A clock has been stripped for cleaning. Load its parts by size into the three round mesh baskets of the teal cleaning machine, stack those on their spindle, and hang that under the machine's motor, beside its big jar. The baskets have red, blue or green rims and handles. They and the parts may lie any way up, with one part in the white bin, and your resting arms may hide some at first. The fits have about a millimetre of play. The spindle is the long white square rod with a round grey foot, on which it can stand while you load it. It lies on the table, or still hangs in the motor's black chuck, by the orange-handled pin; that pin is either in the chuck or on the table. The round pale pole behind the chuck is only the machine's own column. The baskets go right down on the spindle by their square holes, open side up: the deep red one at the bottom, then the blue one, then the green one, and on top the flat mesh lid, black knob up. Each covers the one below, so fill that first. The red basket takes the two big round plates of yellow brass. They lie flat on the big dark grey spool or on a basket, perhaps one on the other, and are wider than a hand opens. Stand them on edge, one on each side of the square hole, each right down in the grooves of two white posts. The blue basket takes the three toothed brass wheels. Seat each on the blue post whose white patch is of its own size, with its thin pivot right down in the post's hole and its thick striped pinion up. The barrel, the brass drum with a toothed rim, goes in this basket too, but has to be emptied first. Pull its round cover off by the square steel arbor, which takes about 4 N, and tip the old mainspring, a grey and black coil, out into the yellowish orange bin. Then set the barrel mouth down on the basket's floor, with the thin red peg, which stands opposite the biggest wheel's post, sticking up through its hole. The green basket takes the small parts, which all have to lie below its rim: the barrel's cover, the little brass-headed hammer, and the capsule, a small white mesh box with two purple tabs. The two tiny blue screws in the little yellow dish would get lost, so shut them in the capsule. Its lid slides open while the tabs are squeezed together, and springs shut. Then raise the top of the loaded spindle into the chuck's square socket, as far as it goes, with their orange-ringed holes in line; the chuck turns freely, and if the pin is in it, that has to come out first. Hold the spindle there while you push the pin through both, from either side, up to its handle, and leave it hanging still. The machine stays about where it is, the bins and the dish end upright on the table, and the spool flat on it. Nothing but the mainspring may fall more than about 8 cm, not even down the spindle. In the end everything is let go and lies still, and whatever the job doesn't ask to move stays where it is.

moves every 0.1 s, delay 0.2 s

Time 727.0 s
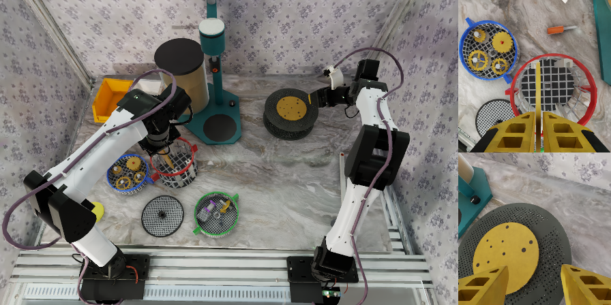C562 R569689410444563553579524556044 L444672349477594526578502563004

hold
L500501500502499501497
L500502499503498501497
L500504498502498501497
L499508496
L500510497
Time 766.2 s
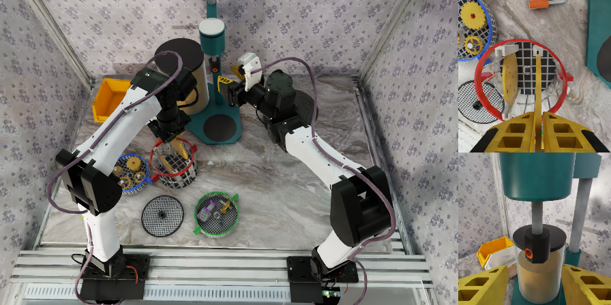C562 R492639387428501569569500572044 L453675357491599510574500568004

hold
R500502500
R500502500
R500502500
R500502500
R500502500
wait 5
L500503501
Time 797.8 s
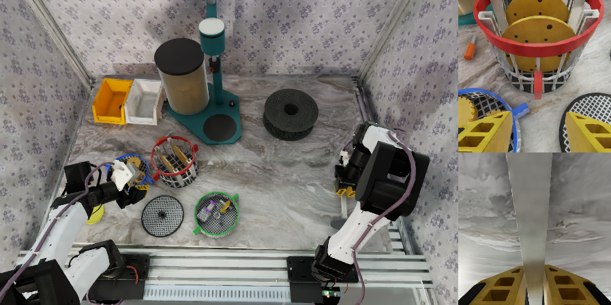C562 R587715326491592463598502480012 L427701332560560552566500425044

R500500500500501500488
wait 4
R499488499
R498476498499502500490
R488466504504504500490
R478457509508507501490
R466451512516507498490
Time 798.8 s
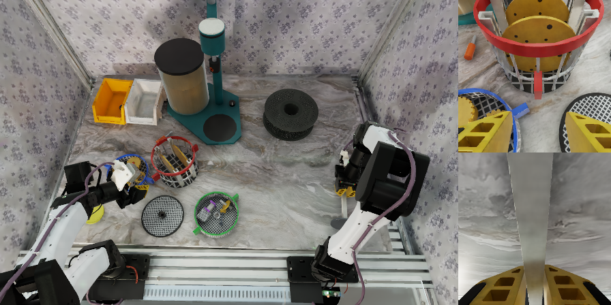C562 R588714327491592463598502479012 L427701332560560552566500425044

R458447514521506496490
R451444516526506494490
R448446514527506494490
R452444518530507491490
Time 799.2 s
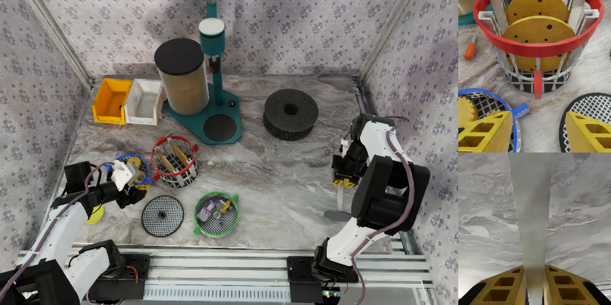C562 R579701333496598483597499476012 L427701332560560552566500425044

R457439524534508489490
R459437529538509489490
R461434534541511489490
R457432542547512491490
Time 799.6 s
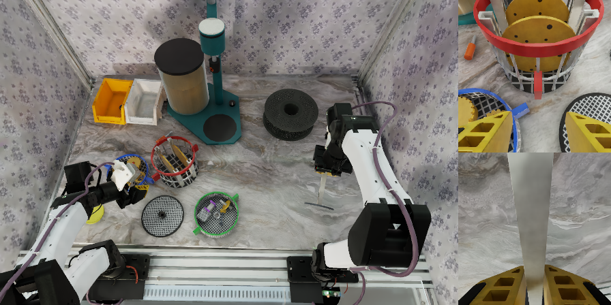C562 R562686335506599508597497474012 L427701332560560552566500425044

R454429547551512493490
R449447547551512494490
R446462546551512494490
R441472543553512495490
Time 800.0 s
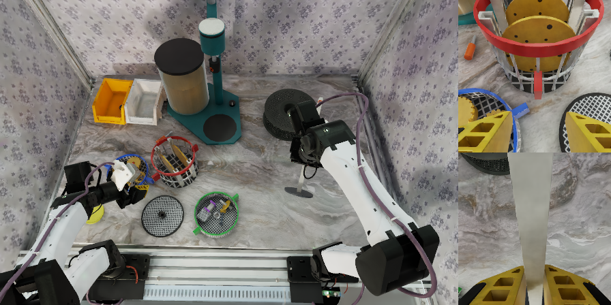C562 R546674343517590541596494472012 L427701332560560552566500425044

R438480539552512496490
R435481537552511498490
R433478535553509500490
R440481529548507501490
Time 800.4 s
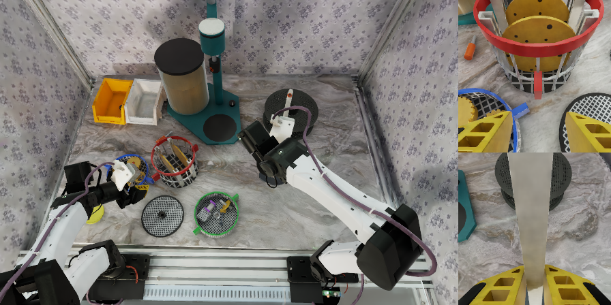C562 R525677351527566570595493470012 L427701332560560552566500425044

R446485523542506500490
R464492518532506501490
R478498514525506501490
R491503508518506502490
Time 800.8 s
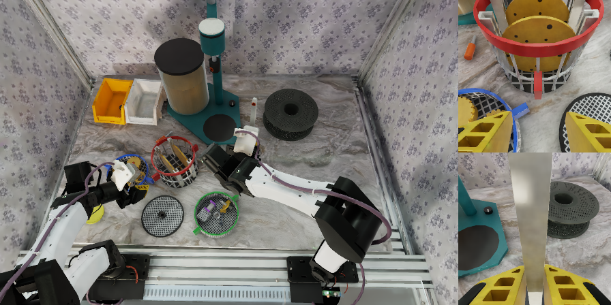C562 R508684358530539587595496469012 L427701332560560552566500425044

R495506504514504502490
R496501501511503502490
R496495500510502503490
R495487501510502504490
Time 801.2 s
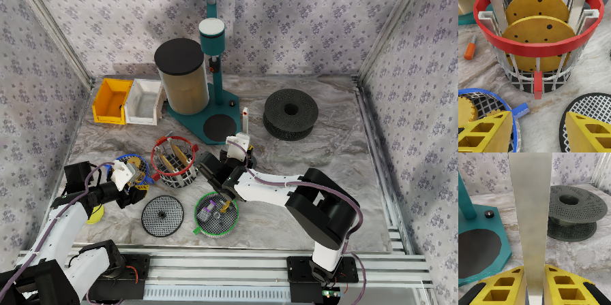C562 R507692359534533588594494466012 L427701332560560552566500425044

R495484501510502504490
R495484500509502503490
R495484500509502502490
R496485500508502502490
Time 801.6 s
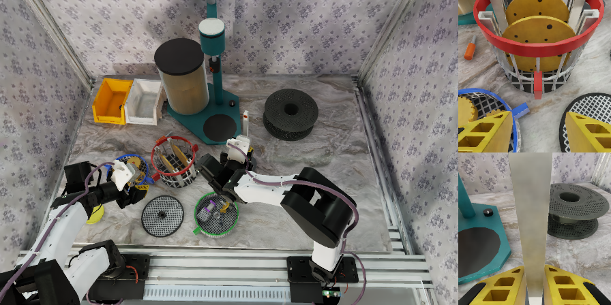C562 R507693360534532589594496466012 L427701332560560552566500425044

R496485499508502502490
R496487499507501502490
R497490499505501502490
R498493500503501502490
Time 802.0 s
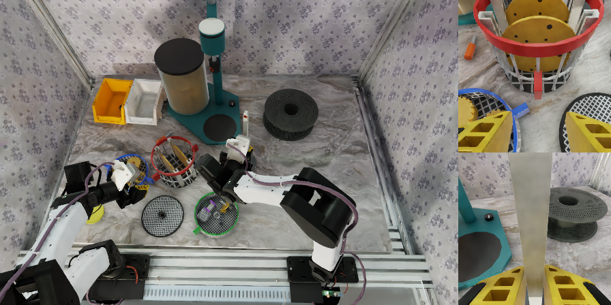C562 R507691360535528590594498465012 L427701332560560552566500425044

R500496500
R499497501
R499497501
R498498501
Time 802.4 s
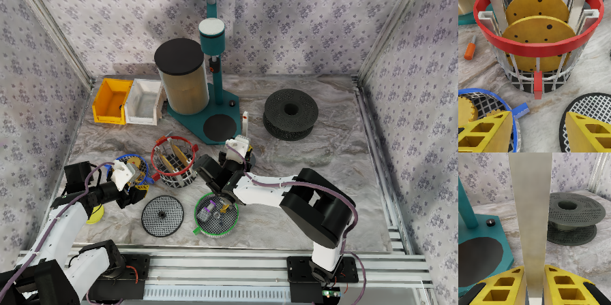C562 R507690359535526590593499464012 L427701332560560552566500425044

R498498501
R499498501
R499498501
R498498500
R499498500
R499498501
R499498501
R499498500
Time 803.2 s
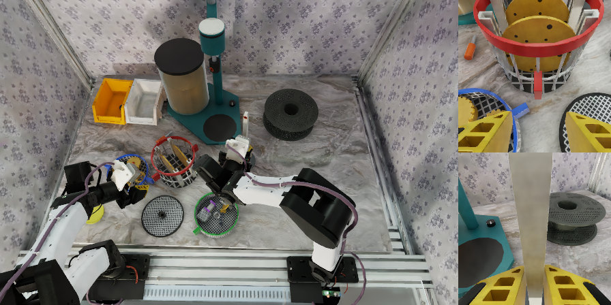C562 R507690359535525590593500463012 L427701332560560552566500425044

hold
hold
hold
hold
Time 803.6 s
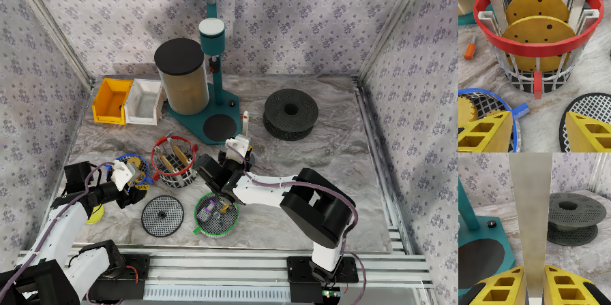C562 R506689360535525590593500463012 L427701332560560552566500425044

R499502500
R498505501501499501490
R498510501
R499516500500499500490
R500519499
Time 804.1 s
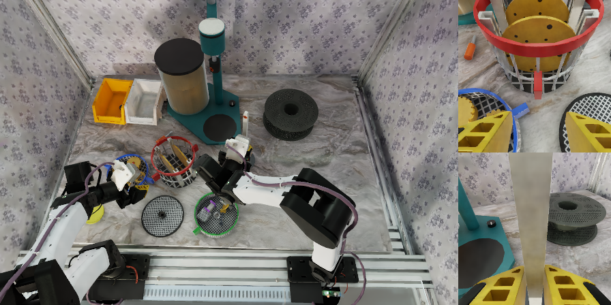C562 R506689360535525590593501463012 L427701332560560552566500425044

R502522498498499497490
R502522498498499497490
R502521498497499496490
R502519498498499497490
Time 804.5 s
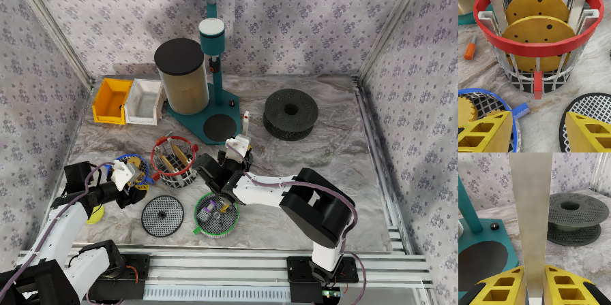C562 R506689360535525591593504464012 L427701332560560552566500425044

R502518498498499497490
R502518498498499497490
R502516499497499496490
R500509499
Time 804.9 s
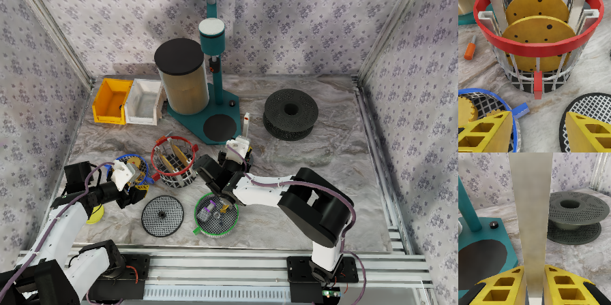C562 R506692360535525590593503464012 L427701332560560552566500425044

R499503500
hold
R500500500500500500520
R500500500500500500520
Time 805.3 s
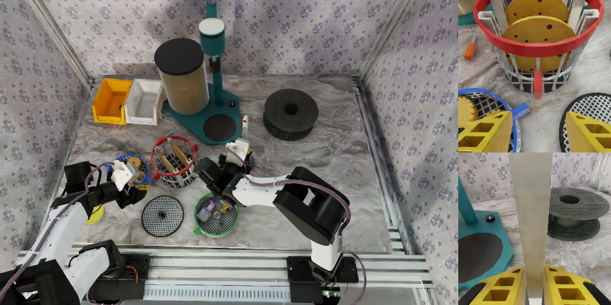C562 R506694360535525590593500464012 L427701332560560552566500425044

R500500500500500500516
hold
hold
hold
